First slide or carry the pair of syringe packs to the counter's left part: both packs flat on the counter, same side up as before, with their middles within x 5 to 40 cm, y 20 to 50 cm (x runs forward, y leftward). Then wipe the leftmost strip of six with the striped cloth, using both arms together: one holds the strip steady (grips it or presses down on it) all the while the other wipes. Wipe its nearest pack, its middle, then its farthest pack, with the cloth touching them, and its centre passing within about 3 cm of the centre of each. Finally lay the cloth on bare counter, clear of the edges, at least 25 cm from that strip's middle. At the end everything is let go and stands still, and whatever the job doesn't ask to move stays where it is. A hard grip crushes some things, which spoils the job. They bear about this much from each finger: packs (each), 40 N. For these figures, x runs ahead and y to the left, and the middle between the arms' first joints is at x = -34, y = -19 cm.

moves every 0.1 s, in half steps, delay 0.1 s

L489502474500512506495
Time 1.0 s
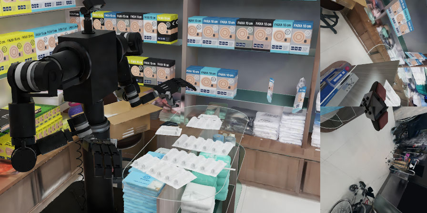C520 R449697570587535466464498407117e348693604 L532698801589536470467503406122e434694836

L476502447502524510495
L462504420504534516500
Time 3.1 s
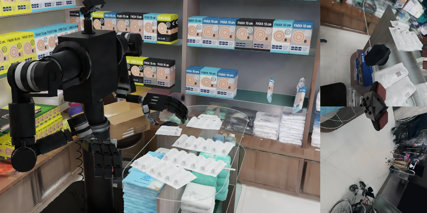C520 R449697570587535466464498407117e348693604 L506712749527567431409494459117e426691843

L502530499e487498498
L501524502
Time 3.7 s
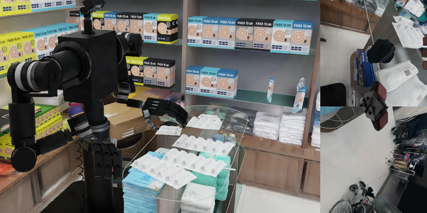C520 R449697570587535466464498407117e348693604 L506719749527567431409495460117e425691843

hold
L500500500499500503465
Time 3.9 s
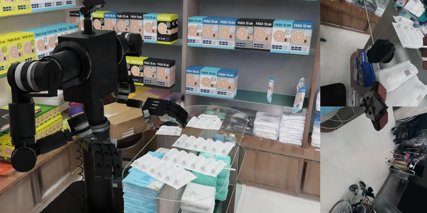C520 R449697570587535466464498407117e348693604 L506719749527567431409495460117e425691843

L500500500499500503465
hold
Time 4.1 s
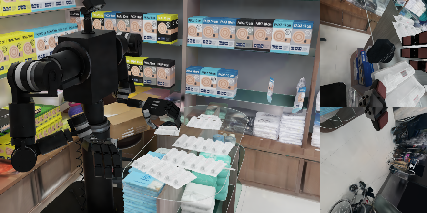C520 R449697570587535466464498407117e348693604 L506719749526567430409494460084e425691843

hold
hold
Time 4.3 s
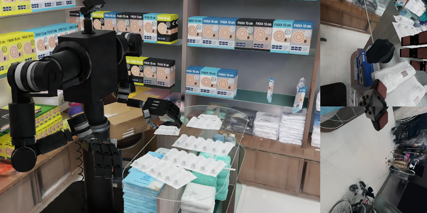C520 R449697570587535466464498407117e348693604 L507719749526567431409494460083e425691843

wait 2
L500496500
L500494500
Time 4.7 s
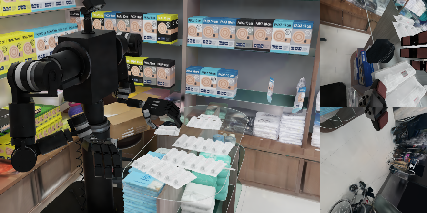C520 R449697570587535466464498407117e348693604 L506719749526567431409494460083e425691843

L502484499
L502474499
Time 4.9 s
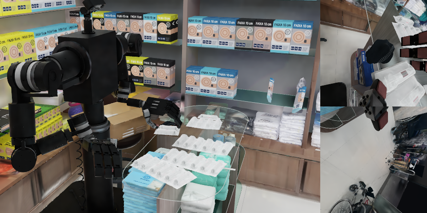C520 R449697570587535466464498407117e348693604 L507718749526567431409494460083e425691843

L509458497
L517444494e492502477
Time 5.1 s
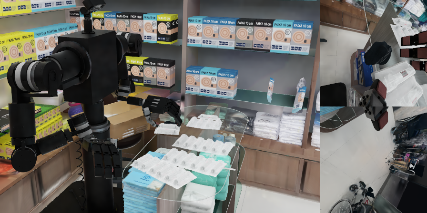C520 R449697570587535466464498407117e348693604 L507714749526567431409494460083e425691842

L528446488e498504471
L533454486
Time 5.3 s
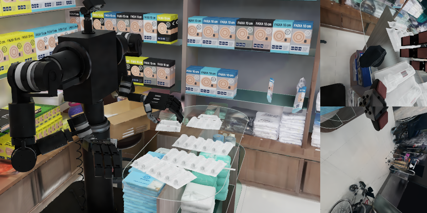C520 R449697570587535466464498407117e348693604 L509708748526568431409494460083e425691839

L532466488
L526480490
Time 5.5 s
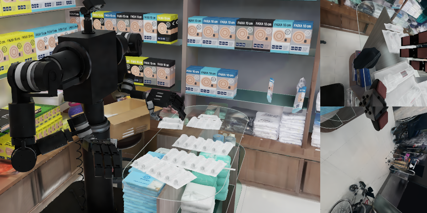C520 R449697570587535466464498407117e348693604 L513704747526567431409494460083e427692836

L513492495
L503498497
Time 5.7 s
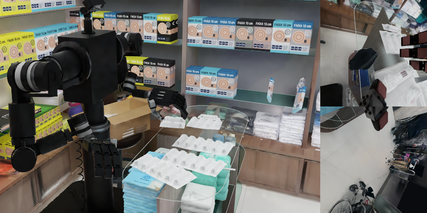C520 R449697570587535466464498407117e348693604 L515702746526567431409494460083e429693835

hold
hold
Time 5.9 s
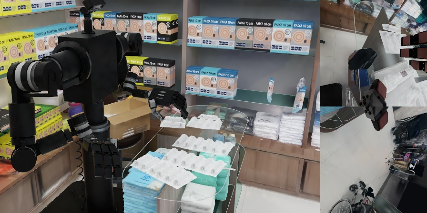C520 R449697570587535466464498407117e348693604 L515702746526567431409494460083e429693835

hold
L515500522499494498500
L529500545499490496500
L546500568500486494500
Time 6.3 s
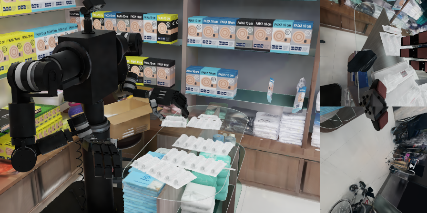C520 R449697570587535466464498407117e348693604 L518702749529566431410494457083e429692836

L560500584500480494500
L563500590500480494500
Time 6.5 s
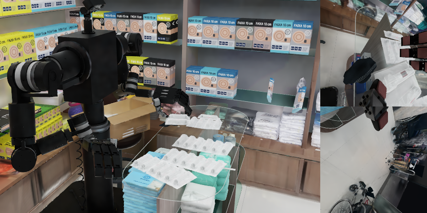C520 R449697570587535466464498407117e348693604 L523702757535565433413496451083e430692840

L561500591500480494500
L555500593501478496500
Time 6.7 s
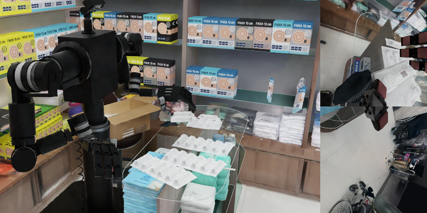C520 R449697570587535466464498407117e348693604 L530702767541564435417498445083e431691843

L549500595501478497500
L541500600502478499500
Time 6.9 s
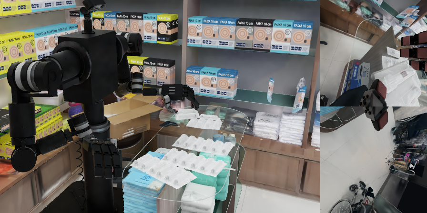C520 R449697570587535466464498407117e348693604 L536702777548563439422499438083e433690847

L533500603501478502500
L523500604500476506500e488490519
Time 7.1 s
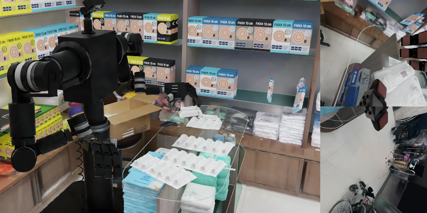C520 R449697570587535466464498407117e348693604 L541702789553564444428499431083e433689850

L517500606499476509500e486490516
L517502606498476507500
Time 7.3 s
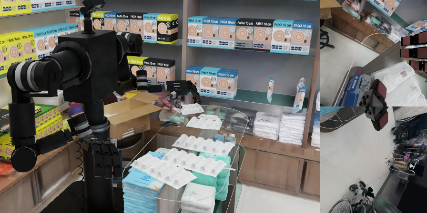C520 R449697570587535466464498407117e348693604 L543702800556565449434497425083e432688852

L520500608499476504500
L530512600499476503500
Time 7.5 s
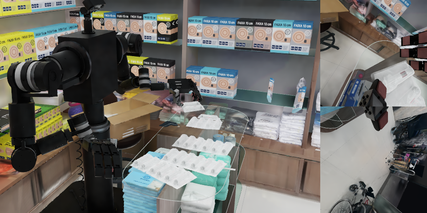C520 R449697570587535466464498407117e348693604 L545702812559566454442495419083e432687854

L539524595500478500500
L530542570502484499500
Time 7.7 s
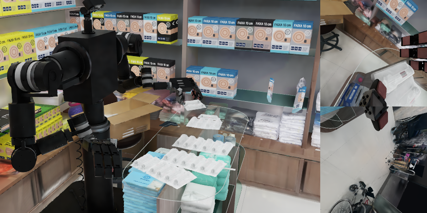C520 R449697570587535466464498407117e348693604 L549704823562566459449494414083e433686856

L522560548502490499500
L510554522
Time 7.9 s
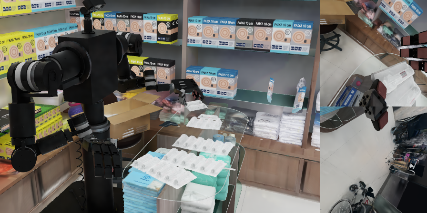C520 R449697570587535466464498407117e348693604 L552709830565566463454495411083e434686857

L500540506
L498524501
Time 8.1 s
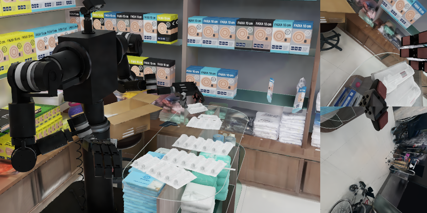C520 R449697570587535466464498407117e348693604 L553715832565566463455495411083e433686857

L498514501
L500506500
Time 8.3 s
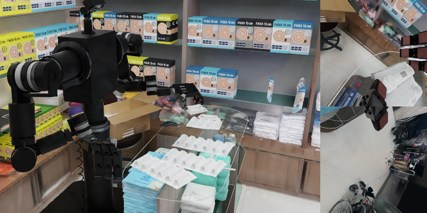C520 R449697570587535466464498407117e348693604 L553717832565566464455495411083e433686857

hold
hold
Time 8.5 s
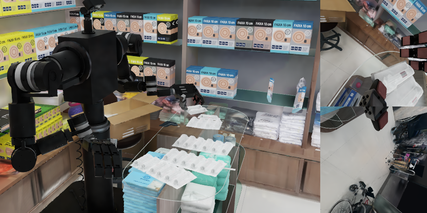C520 R449697570587535466464498407117e348693604 L553717832565567464455495411083e433686857

hold
R522498513506490504500 L500500500500500500536
